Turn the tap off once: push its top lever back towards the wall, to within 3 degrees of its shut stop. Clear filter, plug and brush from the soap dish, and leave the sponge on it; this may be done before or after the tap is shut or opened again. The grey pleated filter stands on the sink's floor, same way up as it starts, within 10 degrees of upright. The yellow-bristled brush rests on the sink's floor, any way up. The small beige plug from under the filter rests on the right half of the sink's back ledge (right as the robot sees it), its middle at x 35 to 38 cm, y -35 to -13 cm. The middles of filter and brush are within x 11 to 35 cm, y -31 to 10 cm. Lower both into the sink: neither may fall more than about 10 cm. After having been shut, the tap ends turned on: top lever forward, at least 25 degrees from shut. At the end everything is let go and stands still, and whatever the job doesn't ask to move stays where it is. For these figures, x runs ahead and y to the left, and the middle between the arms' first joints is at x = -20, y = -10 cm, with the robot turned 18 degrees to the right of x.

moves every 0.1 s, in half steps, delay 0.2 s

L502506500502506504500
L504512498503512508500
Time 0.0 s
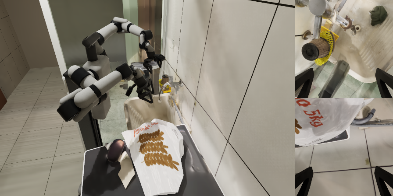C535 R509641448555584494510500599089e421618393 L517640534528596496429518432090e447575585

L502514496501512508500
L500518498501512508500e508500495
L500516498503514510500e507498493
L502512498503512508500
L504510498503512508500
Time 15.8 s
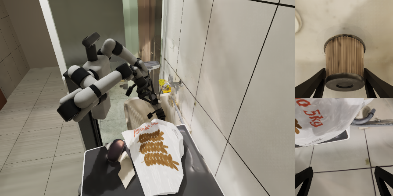C535 R509641448555584494510500599089e421618393 L535765545534594509479498598054e481642563

L507512487
L505508485
L505504485498502498537
L507500487498502498537
L509498487498502498525
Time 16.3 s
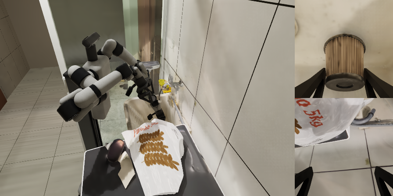C535 R509641448555584494510500599089e421618393 L535768545534594509478498598060e480645561

L505498489498502498506
L505498487
L503498490
L501498492
L502500498
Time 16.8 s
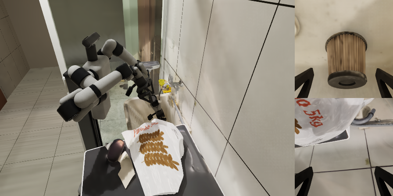C535 R509641448555584494510500599089e421618393 L535768544535593509479499598090e480645561

hold
hold
hold
hold
L491484509
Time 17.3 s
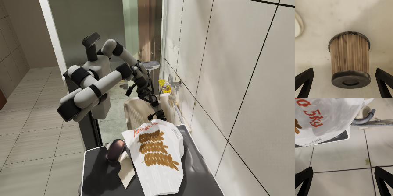C535 R509641448555584494510500599089e421618393 L536768543535593508479500598090e480644562

L484466520
L476438521
L475416529
L459406512502498504500
L446408502501498506500
L438410500501496508500
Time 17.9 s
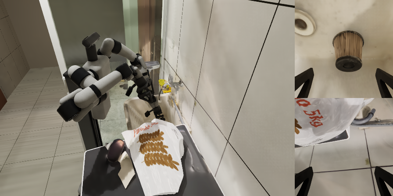C535 R509641448555584494510500599089e421618393 L528756542534594505481501598090e479633570

L434412501503496508500
L446404504503496508500
L454396505501498506500
L475388511502498504495
L481388514503498506495
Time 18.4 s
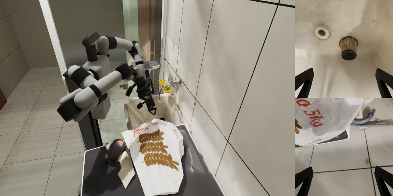C535 R509641448555584494510500599089e421618393 L512733537527596503482502598090e474612579

L497384514502500504492
L506384517502500504492
L514384519502500502492e432436521
L518382514502500500492e432444519
L516382514500500502492
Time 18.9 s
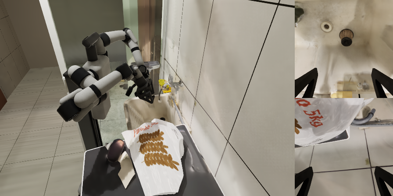C535 R509641448555584494510500599089e421618393 L509705539523597504485500599076e461591584

L512384515500502502492
L522382514500502498492
L524384516502502498492
L545400531503502490493
L563414546502504480500
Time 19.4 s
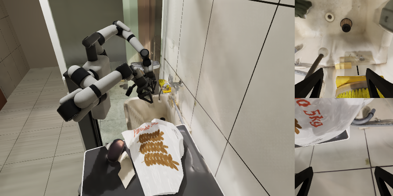C535 R509641448555584494510500599089e421618393 L513677540522598502489500599060e447580586

L557448544502502480500
L540476534503502486500
L528488521501502490500
L524490518499500492500
L518494516499500494500
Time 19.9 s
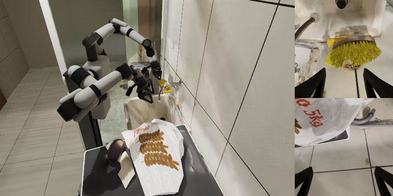C535 R509641448555584494510500599089e421618393 L525662548535594503493499600054e442577587

L516496516501500494500
L514496515501500494500
L511496513
L514494515499498494500
L516492514499498494500
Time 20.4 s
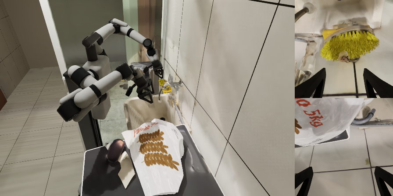C535 R509641448555584494510500599089e421618393 L528661550539592503495499600054e442577587

L509496509
L503498508
L501500506
L501500506
L500500504
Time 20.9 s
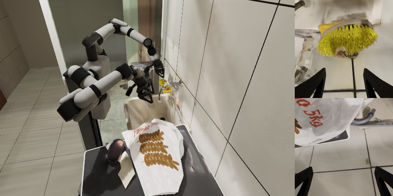C535 R509641448555584494510500599089e421618393 L531660551541591503494499600054e442577587

L501500506
L500500504
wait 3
L512520497
L523540490
L523550488
L516546484
L517540492
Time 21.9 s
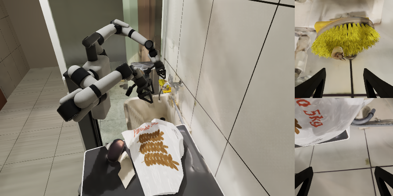C535 R509641448555584494510500599089e421618393 L534664552542591504492499600054e445579587

L516538494
L507524493500502500495
L501508494500502500495
L501500494500502500492
L501498494500502500492
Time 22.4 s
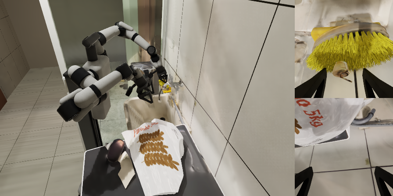C535 R509641448555584494510500599089e421618393 L537672551542591503493500600050e452582586

L500500496500502500492
L500500496500502500492
L500500496500502500492
L500500496500502500492
L500500498502500500492
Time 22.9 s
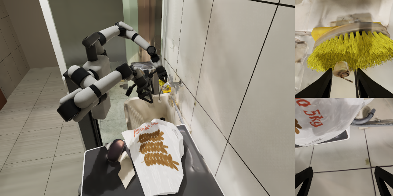C535 R509641448555584494510500599089e421618393 L537672551542591503493500600034e452582586

L500498498500500500492
L500498500500500500492
L500500502500500500492
L500500502500500500492
L500500502500500500495
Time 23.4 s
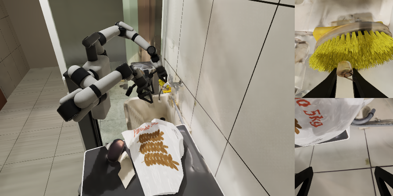C535 R509641448555584494510500599089e421618393 L537672550542591503494500600022e452582585

L500500500500500500506
L500488500
L498478500
L490462497
L481452496
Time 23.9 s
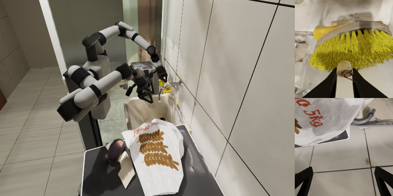C535 R509641448555584494510500599089e421618393 L537671550542591503495499600022e451581585

L487466495
L496486498
hold
L496502500
L496502500
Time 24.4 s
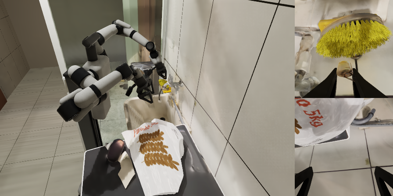C535 R509641448555584494510500599089e421618393 L536664550543590503495499600022e447579586

L496502500
hold
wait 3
L471474475501496506500
L441448452499492514500
L447438435499496510500
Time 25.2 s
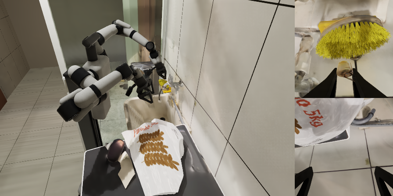C535 R509641448555584494510500599089e421618393 L534665550541591504493499600022e447579586

L470446445500494504500
L471462449500494504500
L489480435500496500500
L510490425501496494500
L516502422501496494500
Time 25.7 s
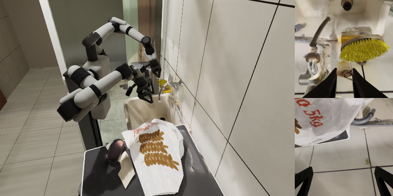C535 R509641448555584494510500599089e421618393 L522654536532595505487499599022e443574584

L505506449
L511512453502498496500
L522516445501496494500
L522520423501498494500
L515514448
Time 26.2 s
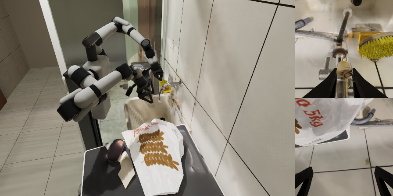C535 R509641448555584494510500599089e421618393 L525655522537593507482499598022e450573578

L522518458500498498500
L533524454500496496500
L536532438501496494500
L518522456
L527524465
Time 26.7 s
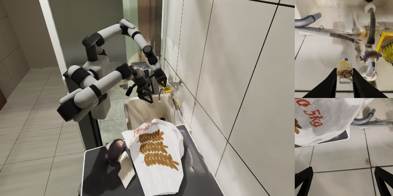C535 R509641448555584494510500599089e421618393 L531660509539592508480500598022e462576571

L543532467
L550544455
L525534465
L529532471
L543536471
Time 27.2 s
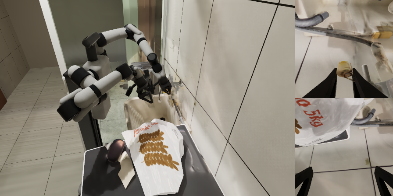C535 R509641448555584494510500599089e421618393 L538668499539592509479499598022e473582562

L551550465
L525536471
L527532469
L543536465
L548550461
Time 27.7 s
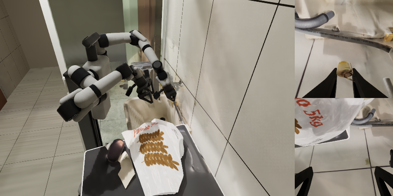C535 R509641448555584494510500599089e421618393 L546677494539591510478499598022e481590555

L523538469
L525534465
L540536464
L548548459
L523538467
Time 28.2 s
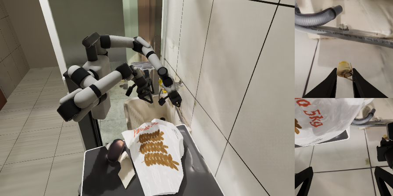C535 R509641448555584494510500599089e421618393 L556686488540591510478499598022e486599547

L523534465
L538538462
L542546461
L519540468
L507534471
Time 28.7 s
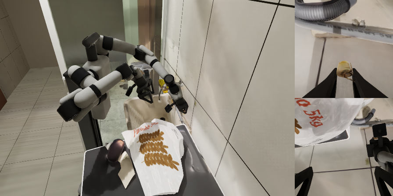C535 R509641448555584494510500599089e421618393 L566696482541591510478499597022e490610536

L510530483
L511530489
L505528489
L505520487
L505514487
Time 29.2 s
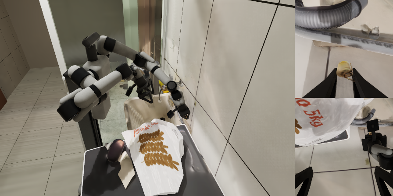C535 R509641448555584494510500599089e421618393 L569705479540591510478499598022e490617528

L507512489
L505514491
L505514489
L503514490
L503506492
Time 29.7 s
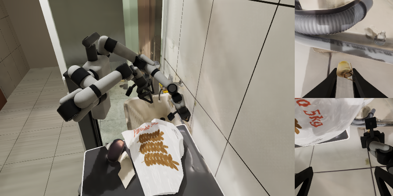C535 R509641448555584494510500599089e421618393 L570709478540591510478499598022e490621525

L501500492
L503496494
L503496494
L503496494
L503496494
L504496496
L502498498
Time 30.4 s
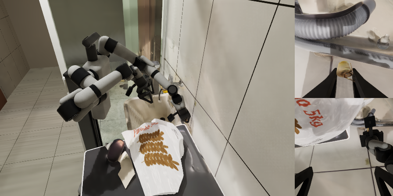C535 R509641448555584494510500599089e421618393 L570710478540591509479499598022e489622523

hold
hold
L500510500
L502518500
L498522500
L494522497
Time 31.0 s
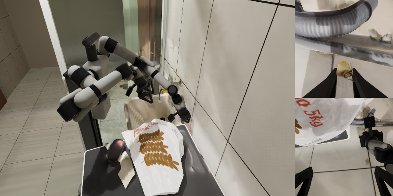C535 R509641448555584494510500599089e421618393 L571710477541591509479499598022e489622522

L496518496
L498516498
L498518498
L498514496
L494508497500500500515
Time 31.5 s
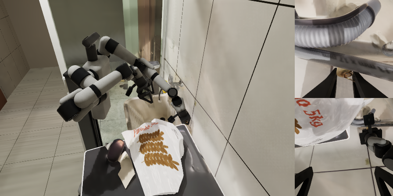C535 R509641448555584494510500599089e421618393 L571715478541591509479499598022e488625519

L496504496500500500515
L498502498500500500511
L501502506
L500502504
L500502504
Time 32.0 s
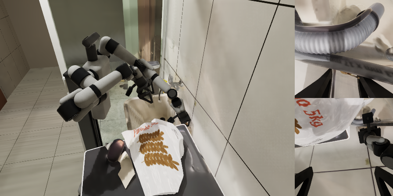C535 R509641448555584494510500599089e421618393 L570716476542591509480500598036e488625518

hold
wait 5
L496468500
L494436501
L483406514500494500540
L471396529500490500540
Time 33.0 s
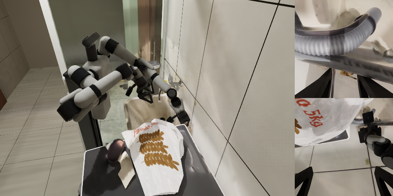C535 R509641448555584494510500599089e421618393 L568714476540591508480500598036e488623521

L451406547500488504536
L445406556500484504517
L440408557501480508507
L437410555499478510500
L433414555497476510500
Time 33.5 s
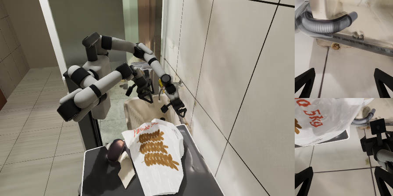C535 R509641448555584494510500599089e421618393 L556692481535593509472501596086e488604540

L430418558495474513500
L430418558495472513500
L432418557495472513500
L434420561493468513500
L437424567491464513500
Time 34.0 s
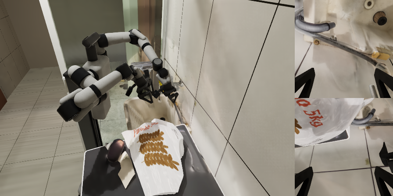C535 R509641448555584494510500599089e421618393 L538671493523597511452501588086e478586556

L447432570489462511500
L455438567489462509500
L463452566491464509500
L468458564491464509500
L478474542493476507500
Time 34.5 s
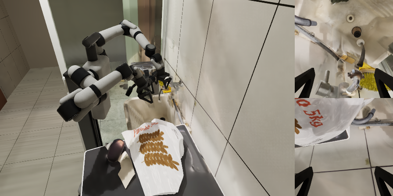C535 R509641448555584494510500599089e421618393 L525656509509599507427502569086e463576570

L480478540493478507500
L474480539493478509500
L476476541495476507500
L487484526496486502500
L484490518496490504500
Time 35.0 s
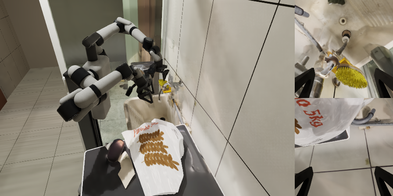C535 R509641448555584494510500599089e421618393 L520649520503600502414502551086e453573577

L480492518497488506500
L482490522497488506500
L484492518498490504500
L483494514498492504500
L483494512498492504500
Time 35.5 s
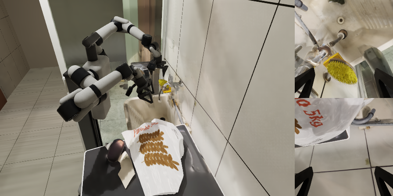C535 R509641448555584494510500599089e421618393 L519646525502600499409502541086e448573580

L485496512496492504500
L485496514496492504500
L485498510498494504500
L486500505
L488502499
